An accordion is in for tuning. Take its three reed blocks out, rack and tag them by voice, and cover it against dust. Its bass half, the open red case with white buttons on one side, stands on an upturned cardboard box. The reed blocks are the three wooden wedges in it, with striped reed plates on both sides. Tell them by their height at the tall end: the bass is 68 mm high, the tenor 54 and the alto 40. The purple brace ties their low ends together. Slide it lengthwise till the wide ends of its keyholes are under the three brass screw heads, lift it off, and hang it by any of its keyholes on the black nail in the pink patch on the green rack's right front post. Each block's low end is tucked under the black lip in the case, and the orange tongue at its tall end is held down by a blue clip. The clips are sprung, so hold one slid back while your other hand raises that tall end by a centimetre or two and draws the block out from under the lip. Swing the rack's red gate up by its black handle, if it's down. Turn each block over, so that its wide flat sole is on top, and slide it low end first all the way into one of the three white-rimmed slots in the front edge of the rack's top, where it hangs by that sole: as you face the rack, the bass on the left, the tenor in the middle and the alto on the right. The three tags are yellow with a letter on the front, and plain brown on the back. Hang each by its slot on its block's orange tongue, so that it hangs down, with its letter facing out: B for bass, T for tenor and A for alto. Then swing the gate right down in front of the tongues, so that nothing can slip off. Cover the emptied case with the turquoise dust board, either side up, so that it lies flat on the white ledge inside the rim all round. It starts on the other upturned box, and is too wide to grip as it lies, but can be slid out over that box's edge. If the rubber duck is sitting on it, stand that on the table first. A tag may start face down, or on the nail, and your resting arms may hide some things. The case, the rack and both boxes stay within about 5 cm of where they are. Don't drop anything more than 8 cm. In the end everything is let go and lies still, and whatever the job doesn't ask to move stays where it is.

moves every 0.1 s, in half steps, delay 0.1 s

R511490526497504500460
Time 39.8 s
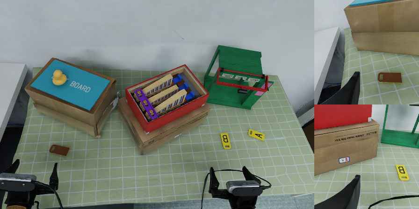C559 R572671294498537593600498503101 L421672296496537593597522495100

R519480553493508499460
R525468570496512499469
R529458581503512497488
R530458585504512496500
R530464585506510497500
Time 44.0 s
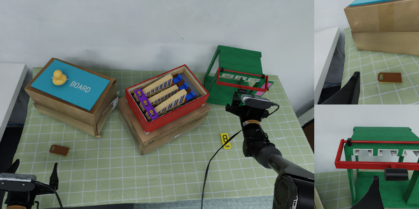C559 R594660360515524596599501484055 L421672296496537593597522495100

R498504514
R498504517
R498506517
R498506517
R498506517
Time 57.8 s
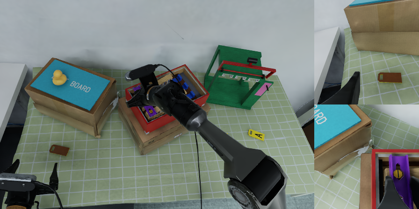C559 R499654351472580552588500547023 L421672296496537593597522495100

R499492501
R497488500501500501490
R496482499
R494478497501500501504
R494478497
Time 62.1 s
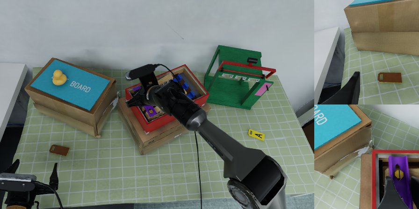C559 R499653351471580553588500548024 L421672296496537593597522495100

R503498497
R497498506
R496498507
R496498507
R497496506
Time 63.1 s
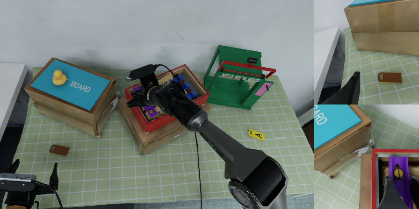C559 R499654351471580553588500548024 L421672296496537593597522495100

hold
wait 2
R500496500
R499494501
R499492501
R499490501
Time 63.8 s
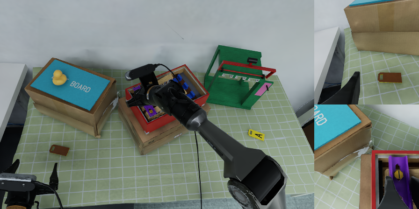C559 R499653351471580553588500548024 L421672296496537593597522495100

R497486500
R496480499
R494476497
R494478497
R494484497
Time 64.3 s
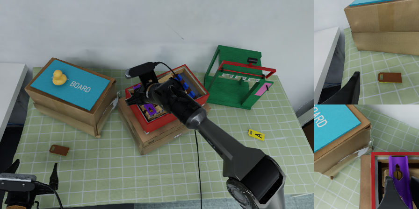C559 R499651351472580552588500547024 L421672296496537593597522495100

R494490497
R496492496
R496492496
R497492497
R497494497
R499494499
R499494499
R499494499
R499496499
R499496499
hold
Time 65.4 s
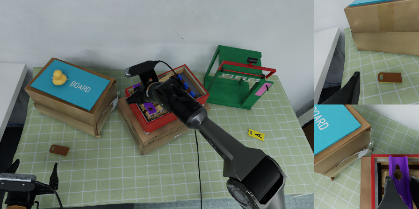C559 R499650351471580553588500547024 L421672296496537593597522495100

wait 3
R510468504500504503490
R521436506500508506490
R544430514503516514490
R567440519505524521504
R565466522504524520500
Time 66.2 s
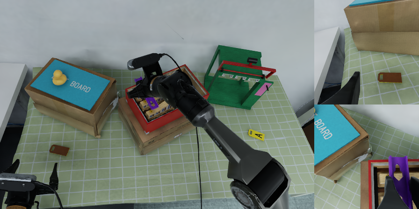C559 R503639352469577556590505543023 L421672296496537593597522495100

R569482523502526524490
R573486524504528528490
R556492519504522523504
R560490520505524524500
R569492520507528528490
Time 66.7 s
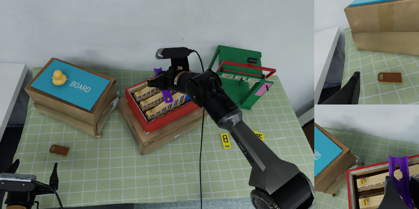C559 R516634356468570564594517528023 L421672296496537593597522495100

R582496524507534531490
R586498525508536532504
R587502524508536532500
R587506524510536534490
R587512524511538532490
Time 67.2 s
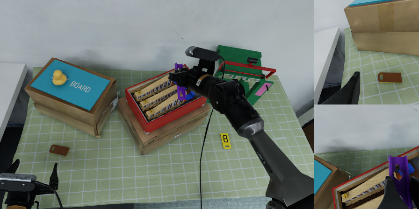C559 R533633360471560575593536508023 L421672296496537593597522495100

R589514522511538532504
R590518521511538532500
R591520519510538531490
R593524518511540529490
R591526516512540528504
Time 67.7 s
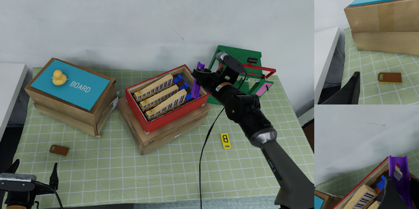C559 R551636363480549585583554488023 L421672296496537593597522495100

R566520512509528519500
R567520510509528517490
R575524507511530518490
R564522505509526517504
R568526503509528517500
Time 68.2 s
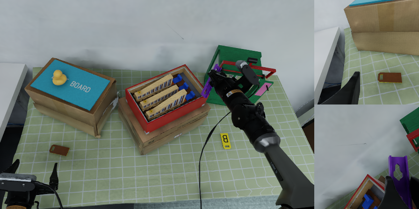C559 R564640365492542591572566476023 L421672296496537593597522495100

R577530503511532518490
R568526503508528515490
R572532501508530515504
R579540500509532514500
R569538499506528511490
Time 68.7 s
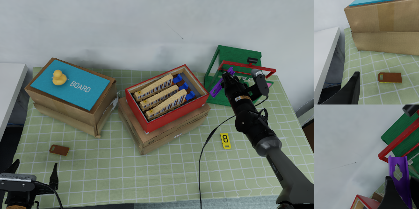C559 R576643365505535594559575469023 L421672296496537593597522495100

R573542497508530512490
R580542496509532514504
R571538494509528511500
R575540490509532511490
R580542487510534510490
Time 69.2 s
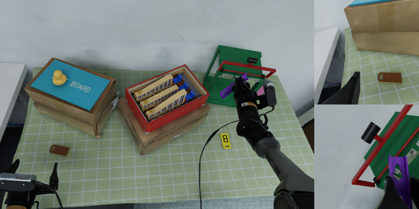C559 R588648365519530593548580464023 L421672296496537593597522495100

R572540487509530508504
R577542484509532508500
R580544481512536508490
R569538482510530507490
R573540480512532505504
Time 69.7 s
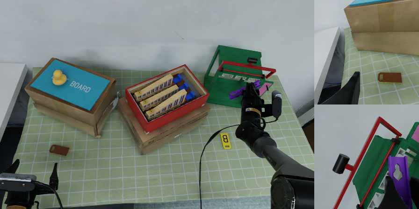C559 R603655362538524589534586462023 L421672296496537593597522495100

R576540480513534504500
R564536481509530503490
R559536481510528501490
R555534482508524500504
R550532484508524500500
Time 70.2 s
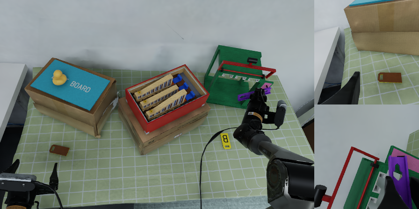C559 R614660361554518583526590464023 L421672296496537593597522495100

R545528484508520500490
R531520488506514500490
R524514498503510500504
R519512504501508499500
R519512509501508499490
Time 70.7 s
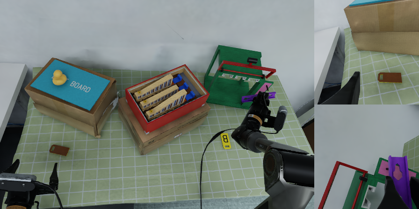C559 R618663360560515578522591465023 L421672296496537593597522495100

R519512509501506499490
R517512511500506497504
R516510509
R516508504500504497490
R513508498
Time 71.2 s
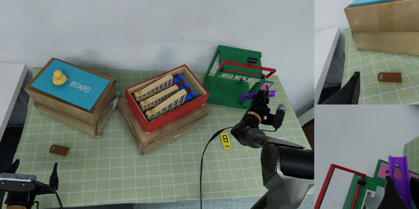C559 R619664363561515577521591466023 L421672296496537593597522495100

R511508497500504497504
R510506495
R510504495500504497490
R510504495
R508506497500502497504
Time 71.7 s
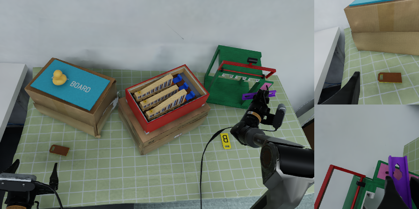C559 R620665363562514577522591466023 L421672296496537593597522495100

R506504497
R504502498500500500490
hold
R499502499500500500504
hold
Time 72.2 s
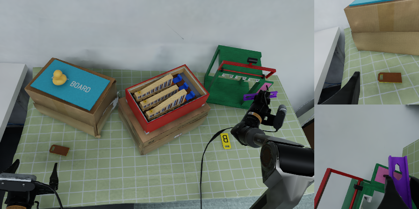C559 R621665362563514576522591465023 L421672296496537593597522495100

R497500500500498500490
hold
R497502500499498501504
hold
R499502499499500501490
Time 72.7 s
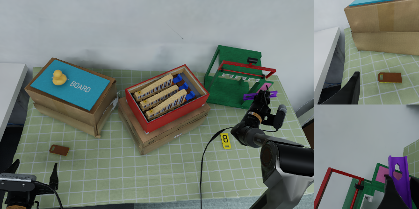C559 R621665363563513576522591466023 L421672296496537593597522495100

R499502504
R497500509500498500504
R496498513
R495496517503496500490
R497498521
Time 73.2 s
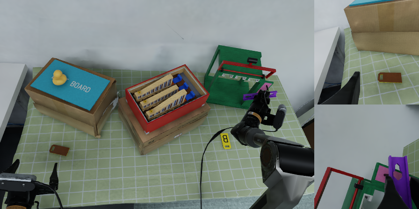C559 R621665363563514577522591466023 L421672296496537593597522495100

R497500524501498499504
R500500524
R501500523500500500490
R501500523
R499502521
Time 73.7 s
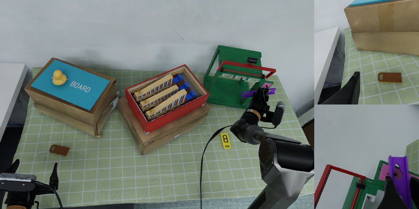C559 R621665367562513578523591467023 L421672296496537593597522495100

R501502520
R502504521
R501502520
R499502516
R499500510
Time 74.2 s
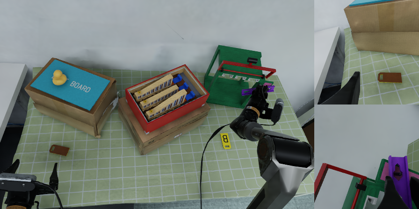C559 R621666370562513578523591467023 L421672296496537593597522495100

R499500507
R500498506
R499498504
R497498506
R499498504
R500500503500500500504
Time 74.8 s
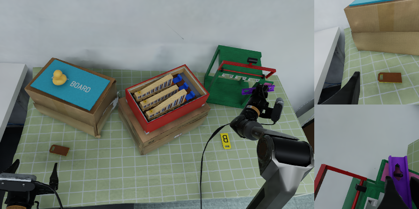C559 R622666370562513577523591466023 L421672296496537593597522495100

R499500501500500500490
R499500501500498500493
R499500501500498500493
R499500501500500500493
hold
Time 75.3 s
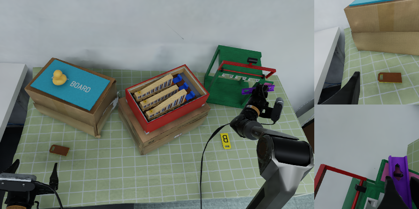C559 R622666371562513577523591466023 L421672296496537593597522495100

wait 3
R500500500500500500537 L520480511493510499500
R500500500500500500537 L540460521486522498500
R500500500500500500525 L542452522487524499500
R501508496500500500526 L551442531491526497460
R504516493500500500520 L557444536489528498460
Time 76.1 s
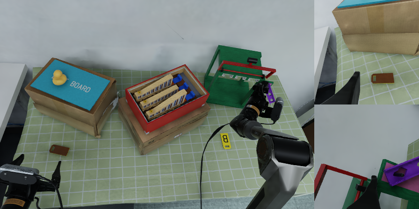C559 R622666371562513577523591466070 L426667299506545589596520483087

R505520491500500500509 L557446536489526498460
R498520485 L561448540489526498463
R492520476 L565452544486524498476
R489518474 L565456544486524498491
R477508465499498499500 L565462544486522501500
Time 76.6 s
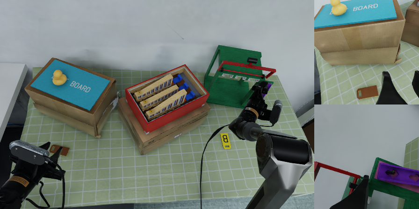C559 R621669369562513577522591466079 L437658306522553582592517465031

R463500460 L568468544486522501500
R459492456499496499500 L570470543486522501500
R459482473496492496500 L574472541486522501500
R461476489488488495500 L578476539486522501500
R462476500486484492500 L578478537486522501500
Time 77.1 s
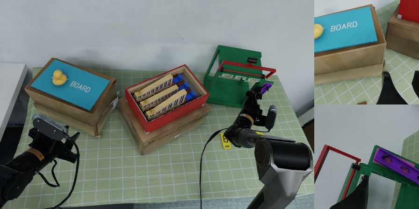C559 R613667364558514580527590465079 L452651317533561571585513449031

R456482506480480492500 L578480537489522500500
R452486510477478490500 L582482535489522500500
R451486515477478490500 L581484534489520500500
R451480517480476487460 L585486532489520500500
R451476517481474488460 L586488531489520500500
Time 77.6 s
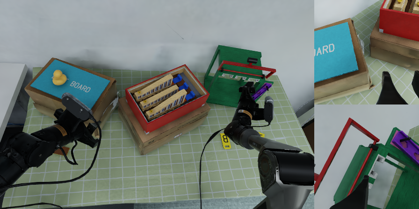C559 R604664366548522585537582457065 L467649326541568561577510437031

R454476514483476487460 L585488529490520499500
R451476515483474487460 L586490528490520499500
R451476515484474485468 L589490525492520500500
R452476513484474485486 L587490524492520500500
R452478510484474485500 L589492522492518500500
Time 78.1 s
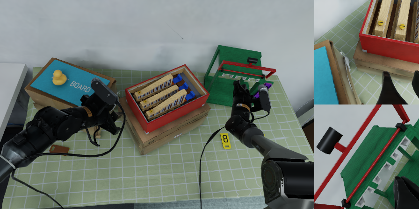C559 R595659370535529589552573456000 L484647333548571551568506427031

R452478507484472485500 L590492521492518500500
R454478506484472485500 L588494519493518499500
R455478505487472485500 L588494519491518497500
R455478505488472483500 L590494518493518496500
R456480503488474483500 L588494516494518497500
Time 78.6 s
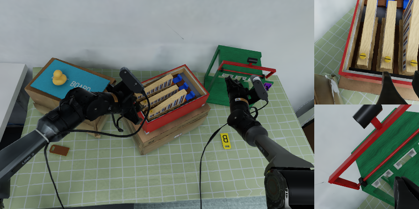C559 R586656372521536591566563459000 L501646339553574542560502420031

R455480502488474483500 L590492515494520497500
R455480499488472483500 L591492516496520496500
R459480497490474485500 L587492515496518496500
R453478495487470482500 L560494506497512497500
R446478494485464478500 L532496497499508499500
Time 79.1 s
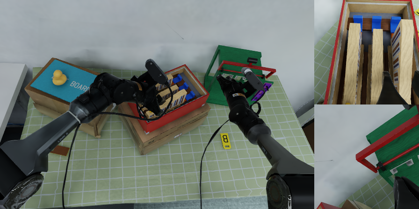C559 R577653372508542590580552468000 L517646345558574535552500415031

R442478489486460476500 L515496492
R443478488486460479500 L511494491
R446480485486458476500 L511496491
R444482484486458476500 L511496491
R445484479488458478500 L510496493
